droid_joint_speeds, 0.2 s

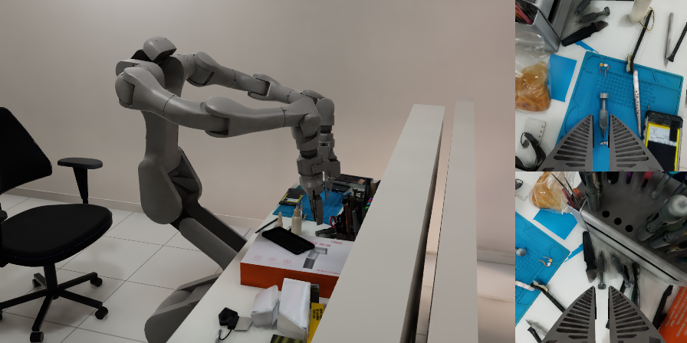R joints -10 -12 -75 -56 108 -79 -36, 569 -3 62, 12 12 -99, 57 -82 -3, 21. L joints 31 58 61 -99 -1 48 -74, 524 242 46, 6 -22 -97, -97 -23 -1, 26. Camera 964 -1665 852, -32 88 -34, 94 34 0

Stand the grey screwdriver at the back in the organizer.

[0.26, 0.01, -0.68, 0.02, 0.24, 0.31, 0.28, 0.82, -0.28, 0.09, 0.41, -0.01, -0.35, -0.02, 0.24, 0.78]
